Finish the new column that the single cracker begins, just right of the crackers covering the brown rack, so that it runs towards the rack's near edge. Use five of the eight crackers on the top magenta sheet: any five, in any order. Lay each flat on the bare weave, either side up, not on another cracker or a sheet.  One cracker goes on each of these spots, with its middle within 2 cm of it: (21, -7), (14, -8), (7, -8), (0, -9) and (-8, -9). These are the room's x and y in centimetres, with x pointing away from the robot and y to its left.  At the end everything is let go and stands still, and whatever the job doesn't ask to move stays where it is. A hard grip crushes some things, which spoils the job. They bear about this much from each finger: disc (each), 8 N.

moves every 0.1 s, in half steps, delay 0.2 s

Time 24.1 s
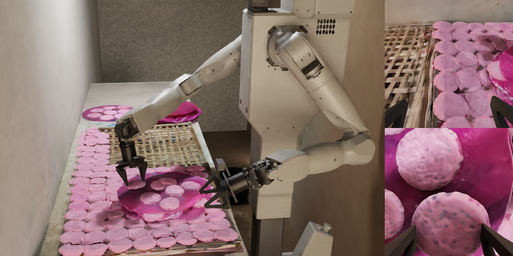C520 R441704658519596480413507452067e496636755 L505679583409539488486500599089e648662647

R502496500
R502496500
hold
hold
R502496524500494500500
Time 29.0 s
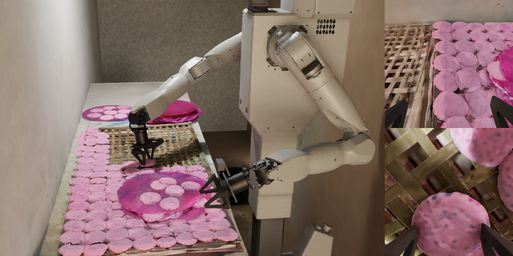C520 R446718739518598492455501411067e507630818 L505679583409539488486500599089e648662647

hold
hold
R500500502500500500507
R500502502500500500507
R500500500500500500505
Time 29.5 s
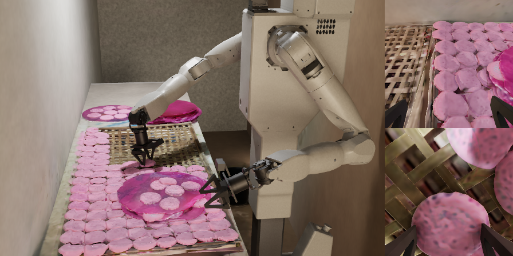C520 R446718739518598491455500411068e507630818 L505679583409539488486500599089e648662647

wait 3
R500490500
R500478500
R503458494
R503444488
R508434463500512504517
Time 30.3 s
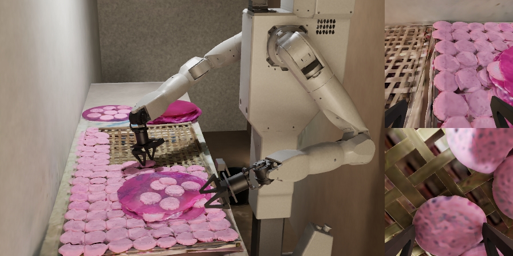C520 R447716738519598492456501410073e507629818 L505679583409539488486500599089e648662647

R516432439498522504517
R529450427496520502510
R531468427498518502500
R531476427498518502500
R534484425498518500500
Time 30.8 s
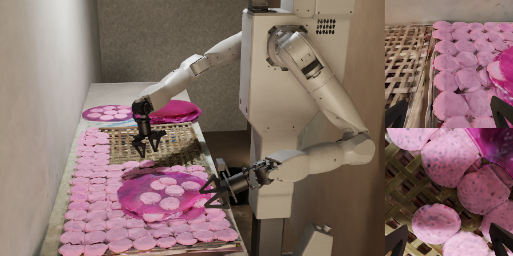C520 R450703726514598489442499419088e506628818 L505679583409539488486500599089e648662647

R534490425498518500500
R532488425498518502500e502532464
R534492423498516502500e504534460
R536500423498516500500
R538502425498516500500
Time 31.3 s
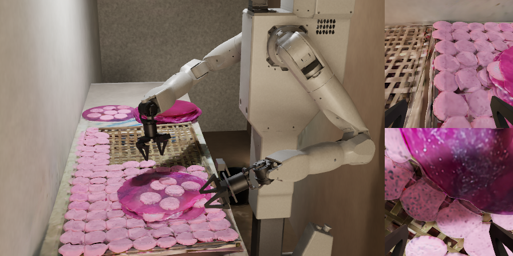C520 R457700711511598486429498429088e505632812 L505679583409539488486500599089e648662647

R536502425498518502500
R534504425498518502500
R534506425496518502500
R531510429496516502500
R528510441498512500500
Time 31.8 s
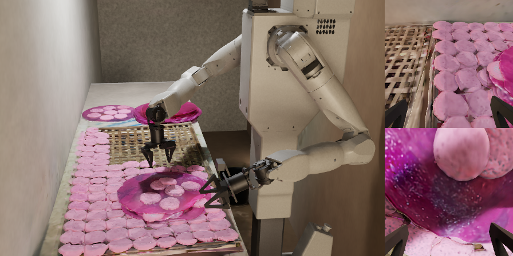C520 R464701694508598484418497443088e505639802 L505679583409539488486500599089e648662647

R523510452500510500500
R514506463500510502500
R509506475498506500500e514522479
R510506481498504500500e516522481
R510510483
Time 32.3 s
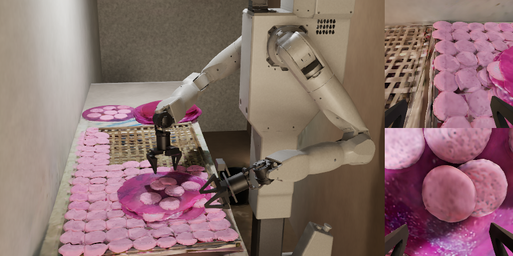C520 R470703682505598482413495451088e506644793 L505679583409539488486500599089e648662647

R510508483
R508504483
R506504482
R508506485500502500500
R505506486e514518483
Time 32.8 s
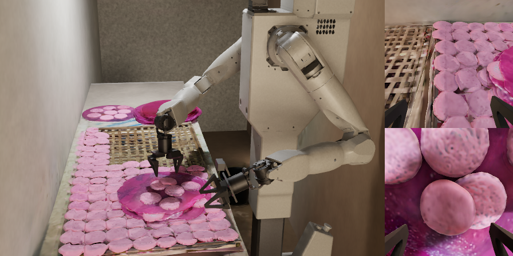C520 R471704678505598481412495453088e509648789 L505679583409539488486500599089e648662647

R505504490e513516487
R507502495
hold
hold
hold
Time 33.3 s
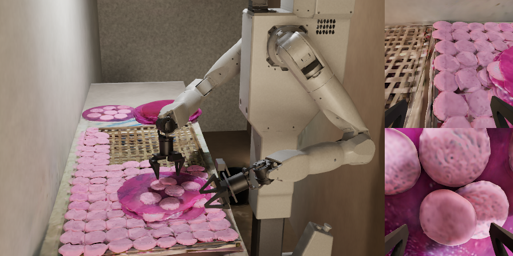C520 R472706676504598481412495454088e510650787 L505679583409539488486500599089e648662647

R498504498
R496510500
R496512500
R498512498
R500514496
R502512496e517516492
R502510498e517518492
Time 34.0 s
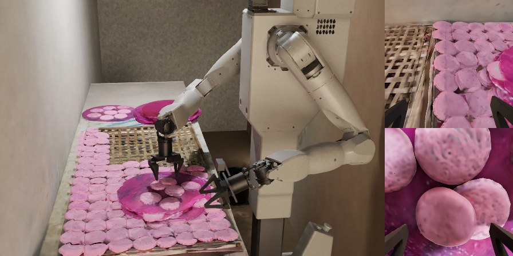C520 R471708677504598481412495454088e511650787 L505679583409539488486500599089e648662647

R504512496
R504514496
R502510498
R502510498
R502512498
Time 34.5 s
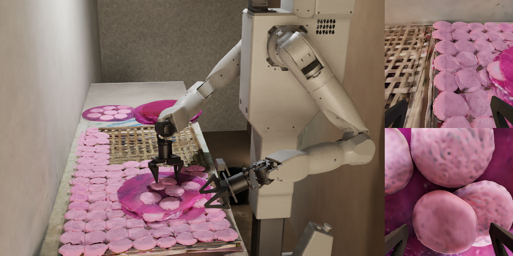C520 R471710677504598481412495454088e513652786 L505679583409539488486500599089e648662647

R500500500
R500500500
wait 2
R500502500500500500476
R500502500500500500476
R498502500500500500488
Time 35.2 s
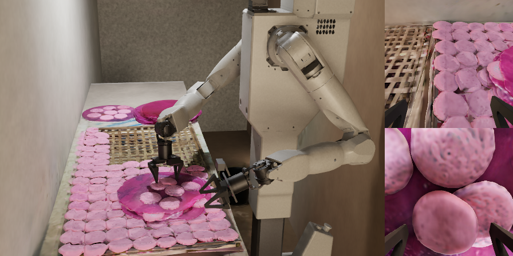C520 R471710677505598481412495453083e513653786 L505679583409539488486500599089e648662647

hold
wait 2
R500492500
R500482500
R500462500
R500444500
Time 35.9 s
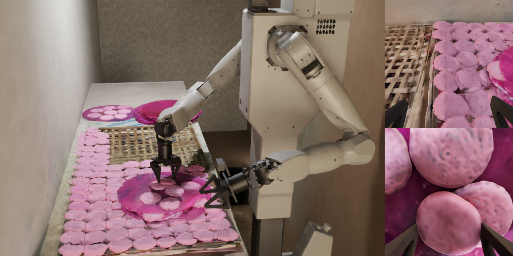C520 R471710676505598481412495454067e512652786 L505679583409539488486500599089e648662647

R496456498
R492480501e502500500
R496494502e506506499
R504500500
R506500499
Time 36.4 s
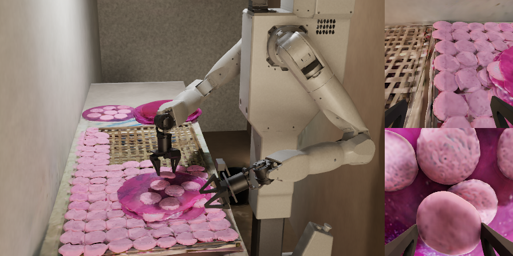C520 R470702676504598481412494454067e511651786 L505679583409539488486500599089e648662647

hold
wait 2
R498496522500494500500
R496492544500488500500
R489492569502484500500
R483498585502482500500
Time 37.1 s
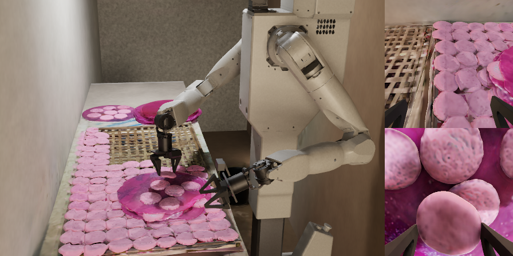C520 R472702678506598480414495449067e511650789 L505679583409539488486500599089e648662647

R483496573502484500500
R485498569502484498500
R487498571502482498500
R486498575500480500500
R489498551500490500500
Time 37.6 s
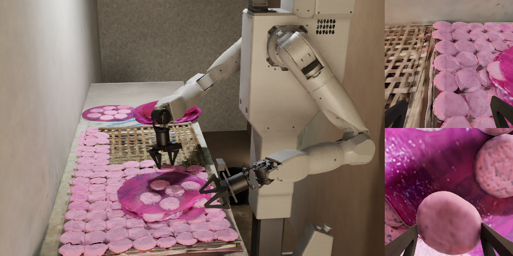C520 R470702696511598484424497435067e512646802 L505679583409539488486500599089e648662647

R486502557502490500500
R488504563502484500500e499470546
R489504573502480500500e501466552
R484502557502490500500
R482504555502490500500
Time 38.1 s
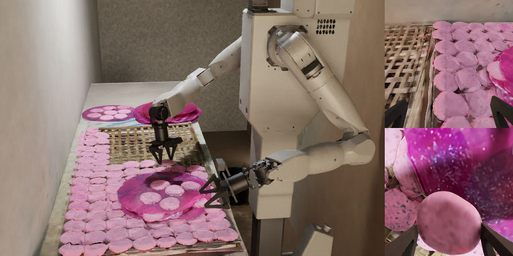C520 R469703710514598486435499424067e513641812 L505679583409539488486500599089e648662647

R488508559500484500500
R489510571500480500500
R490510555502490500500
R490516555502490498500
R490522557502484498500
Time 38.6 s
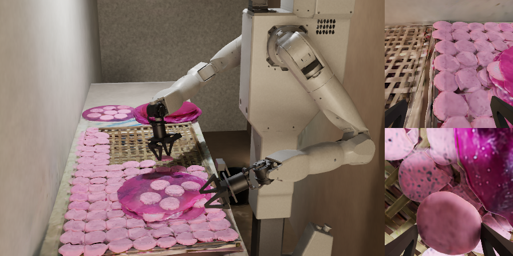C520 R466705723516598488445499417067e515637820 L505679583409539488486500599089e648662647

R490526561500482500500
R491518549502490500500
R490520539
R493526527500498500500
R498528522
